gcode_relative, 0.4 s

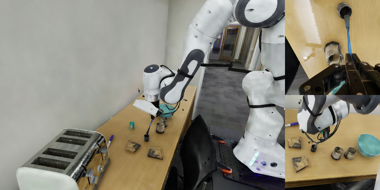R 511 -46 152, 7 -35 -93, 98 -14 12, 7. Camera 240 706 607, 39 -85 -37, -90 -43 2

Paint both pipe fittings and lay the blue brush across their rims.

G91 G1 X6.7 Y-0.2 Z-12.5 A-0.1 B1.9 C0.1 S0.4
